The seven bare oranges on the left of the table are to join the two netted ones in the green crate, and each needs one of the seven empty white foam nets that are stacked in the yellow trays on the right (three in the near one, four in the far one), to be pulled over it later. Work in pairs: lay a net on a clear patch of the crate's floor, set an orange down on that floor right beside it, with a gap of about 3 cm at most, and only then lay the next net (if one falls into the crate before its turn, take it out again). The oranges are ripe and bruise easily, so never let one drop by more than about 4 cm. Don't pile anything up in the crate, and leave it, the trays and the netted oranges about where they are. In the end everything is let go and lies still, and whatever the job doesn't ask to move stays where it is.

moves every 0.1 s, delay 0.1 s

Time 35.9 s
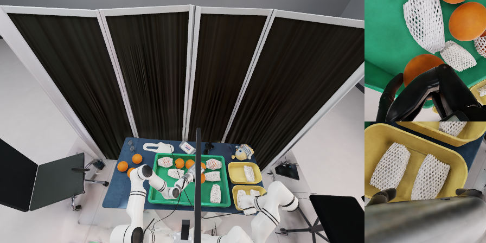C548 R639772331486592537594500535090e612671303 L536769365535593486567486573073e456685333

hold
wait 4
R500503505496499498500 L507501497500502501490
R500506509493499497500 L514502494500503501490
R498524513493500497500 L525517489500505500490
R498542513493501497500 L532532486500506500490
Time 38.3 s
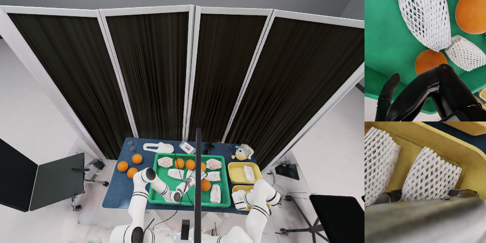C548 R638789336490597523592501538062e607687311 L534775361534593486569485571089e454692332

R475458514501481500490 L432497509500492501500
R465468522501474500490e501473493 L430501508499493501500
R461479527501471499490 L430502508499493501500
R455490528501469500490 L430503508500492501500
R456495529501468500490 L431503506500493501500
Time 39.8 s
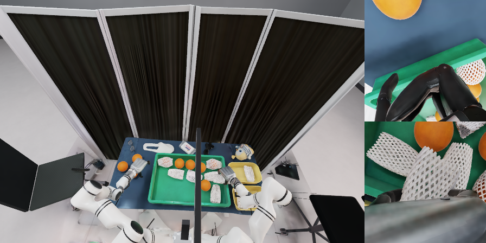C548 R574775363476596489457500590061e607670307 L433773378539592500537485592090e403678307

R465501492500474499490 L438504503499494502500
R472501492501478498490 L448504503500496503500
R480500494501485499490e500503501 L466505500500497502500
R487499497501490499490e501502500 L477505498
R496500499500496500490 L490504498
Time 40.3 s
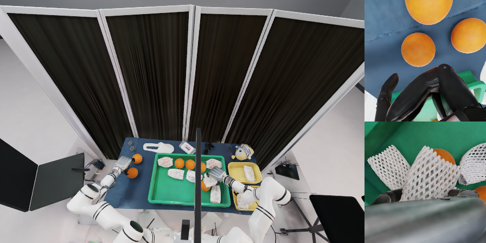C548 R560775360482597482430500571061e607671308 L411773382537593503530485594090e401680304

L495504498
L499505497
L499504497
L499504496
L499503497
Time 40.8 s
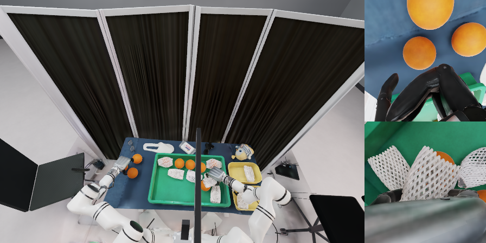C548 R560775360482597482429500570061e607671308 L409773381536593503530485594090e401681304

L499502498
hold
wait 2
R497494499500498500490 L500509500
R495488498500497500490 L500516500499499500500
R482486493500486499490 L501529499
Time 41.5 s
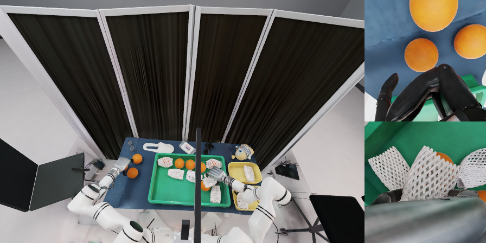C548 R559773360482597481428500569061e605670309 L409777381536593502530486594090e401684304

R470489487500476499490 L500537500
R461495484502468499490 L502533499
R455500480501465499490 L503523500
R453508478501464499490 L502513501501500499491
R453514479501464500490 L501509500500500499491
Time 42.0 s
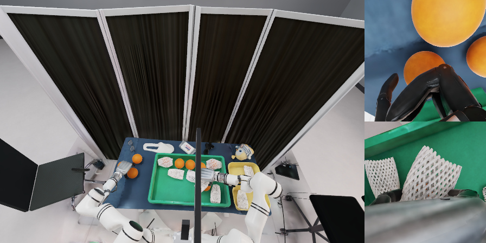C548 R539771353494596474403500524061e596673315 L409790381536593502529486595090e402696305

R461531481500470500490 L501504500500500500463
R468544483500476500490 L500501501500501500465
R481546487500485500490 L501499500500500500482
R489540491500492500490 L501499500501500501482
R497529495499497500490 L501496500500500499482
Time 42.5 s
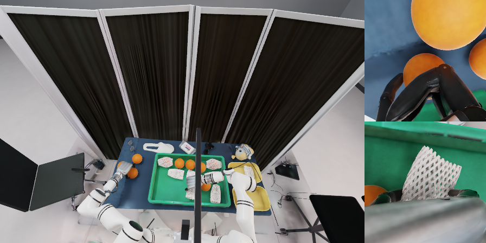C548 R526790348503597475401500488061e582691324 L409791381536593502529486595073e402697305

R499520496 L500492501
R500512498 L500485501
R500509498 L501479503
R500504499500499500526 L505470503502501500490
R501501499500499500526 L509463503502502500490
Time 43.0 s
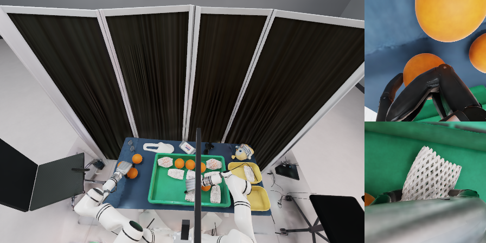C548 R525796347503597474401500487061e581699324 L410786379537593501530487594073e401690305

R500499499500500500519 L519460500501504500490
R500499499500500499505 L526462498501506500490
R501492501 L534470496502508500490
R501485502 L538477494502509500490
R509471504500505500500 L543485492501509499490
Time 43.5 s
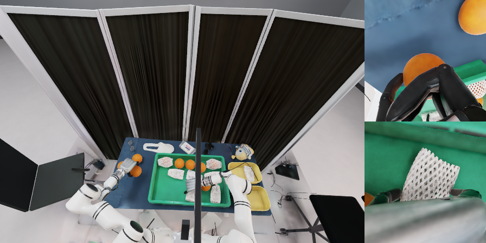C548 R525794347504597474401500487075e583694323 L424772375536593497541487590073e402676304

R516459506500510500500 L544490492501509500490
R535459516501522500517 L545494491501509499490
R550466521500530500517 L544495492501509499490
R564483523499536499510 L544496492501509499490
R566492523500538500500 L546496491500509498490
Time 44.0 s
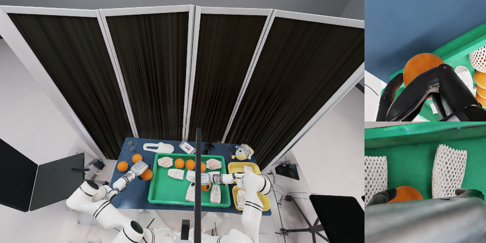C548 R544777353493597475403499526089e597677316 L446770369534594491556487582073e404673306

R568499520498539500500 L546496491500509498490
R567499521498539500500 L546497491501510499490
R566500520498539501500 L546497490500510499490
R566500519499539501500e524498474 L547497490500509499490
R566500519499539501500e519499479 L546496491501509499490
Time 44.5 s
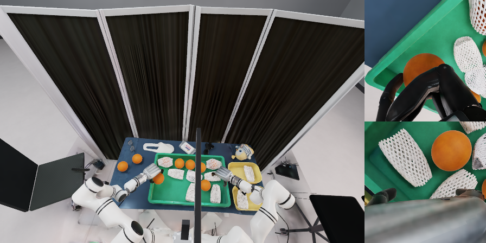C548 R579777363478597485442500581090e612673304 L467770362532594486569487571073e407674311

R565500519498539502500 L547497489500509498490
R564500519498539502500 L547497489500510498490
R562500518499539502500 L547497489500510498490
R561500519500538502500 L546497489500510499490
R561501520500538502500 L546497489500509499490
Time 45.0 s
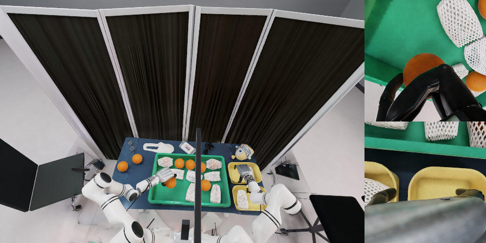C548 R614777373472596503508500600090e613673302 L489770355530593480580487559073e414677318

R562500521500538502500 L542497490500508499490
R560500520500537502500 L539497490500508499490
R550501517500532502500 L531497493500507499490
R541502515500528502500 L526497494500505499490
R526502510500519502500 L517498498
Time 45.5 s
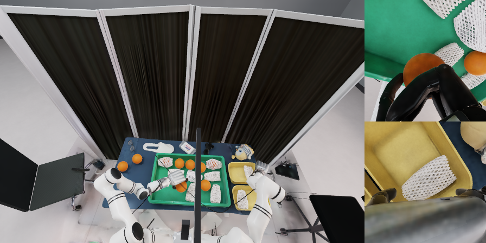C548 R646776382479596519565499576090e604676312 L506770350527593476587487548073e421679324

R513502507501512502500 L513497498500502499490
R505503502500505501500 L507497500
L504497501
R498501499 L502497502
R498501499 L502497501
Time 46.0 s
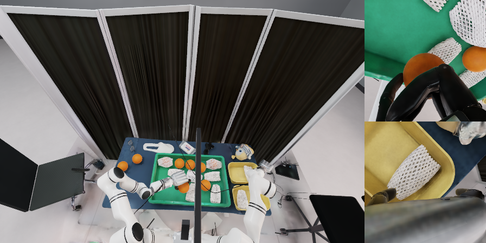C548 R649777383479595523573499569090e599679316 L508770349527593475587487547073e424679325

R498501499 L502497501
L502497502
L502497502
L501498501
hold
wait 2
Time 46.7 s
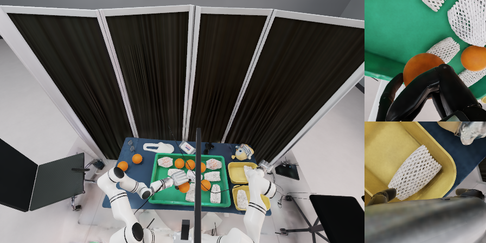C548 R649777383479595523573500569090e597680317 L509769350528593476587486547073e426678326

hold
R496500500500505500500 L509500498500501501490
R491501500500509500500 L517500496499503501490
R480512502500517501500 L538501489497506503490
R475522501500524501500 L552503486497508505490
R475537500501520502500 L564511481496509505490
R483545498501513502500 L564522481496510507490
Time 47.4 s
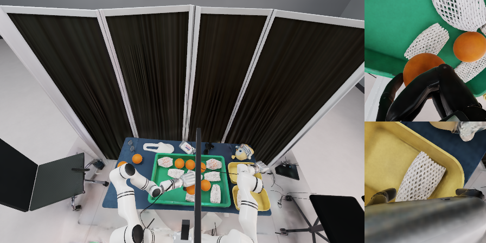C548 R641784385486595528589499546090e588689322 L528770345519594472592493538073e441679331

R494537495500507501500 L549535483496508505490
R497527495499503501500 L534543488498505503490
R501515497499501500491 L515540492498502503490
R500511497500501500491 L506528493
R501506498500501500460 L501518497
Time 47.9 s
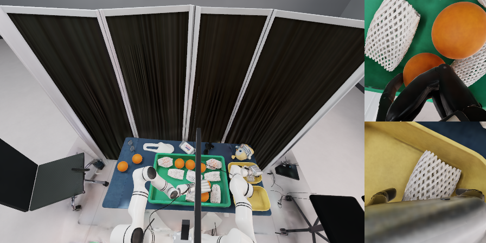C548 R639796384487595528591500541087e584704323 L544786340511594468595500531073e460688333

R501503498500501500460 L499513498
R501501498500501500460 L499506499499500500517
R500501498500501500460 L499502500499500500517
R500495498500500500460 L498495500500500500510
R499488498 L496490500
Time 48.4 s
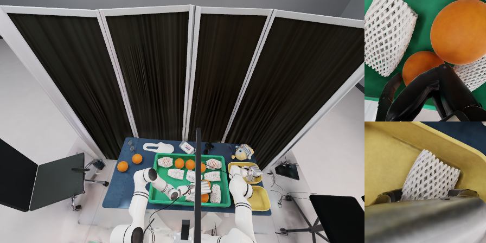C548 R639796383487595528591500540062e584701323 L544788340511594467595499530079e460690333

R494469501500497500490 L489478505500497500500
R489457500500495499490 L481469509501495500500
R471454499500487499490 L464472520502491500514
R454458495501480499490 L450478525502488499514
R441473493500473499490 L440490530503486499508
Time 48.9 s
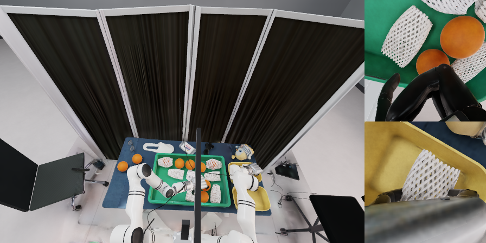C548 R626779381482595526584501555062e583682323 L531775346516594471591497540089e450680332

R439485493500470498490 L439497529503485499500
R436494491499469499490e501484495 L438502528503485499500
R435496492500469499490e503491496 L439502528503485499500
R435497492501471500490 L438503528503485499500
R435498490500471500490 L439502528503485499500
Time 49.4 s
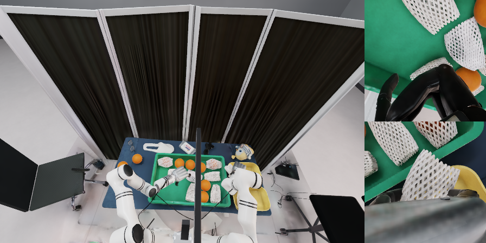C548 R593776377472595513544501590062e580670322 L503773362526595483578490562090e430679328

R434498491501472500490 L438503529503485500500
R434498491501474500490 L438503529504485501500
R433500489500476500490 L437503528504485501500
R433499490501476500490 L438503527503485500500
R432499489501478500490 L438503528503485501500
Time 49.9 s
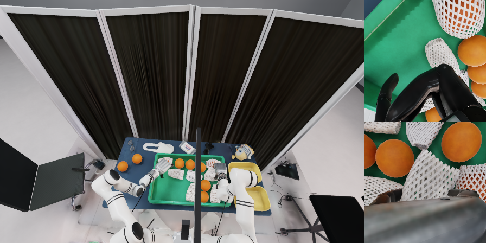C548 R559775372469595499499500600062e574670323 L473773378530595497559484579090e417680321

R433499489500480500490 L438503528504486501500
R432500488500481500490e479503501 L439503527504486501500
R433500489500482500490e478504501 L438503527503485502500
R432500488500484501490 L440503527503485501500
R433499489500485501490 L440504526503485501500
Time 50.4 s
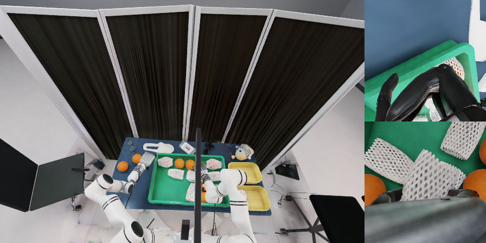C548 R525775368471595490467500594062e562671323 L444773395528595512538477590090e412684317

R433500488500486501490 L441506524502485501500
R434500488500487500490 L442505525502485501500
R442502488499489500490 L450505521502487501500
R450502490499491500490 L458505517502489501500
R467503493500494500490 L472506510500492501500
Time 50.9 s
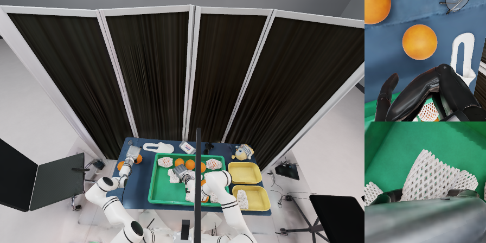C548 R494775364474595484447500585061e547673321 L418773409523594524516472595090e411689316

R478503495500496500490 L481506506499495500500
R491502498 L491505502
R497500499 L497504499
L499505497
L499505497
